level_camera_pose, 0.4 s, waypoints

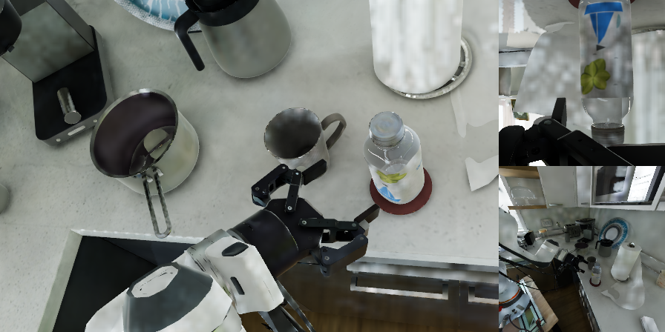R -78 566 255, 71 37 60, -64 0 77, 87. Camera 701, -32 83 45, 94 35 0
R480642314571537560436500577087

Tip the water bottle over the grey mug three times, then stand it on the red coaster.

done
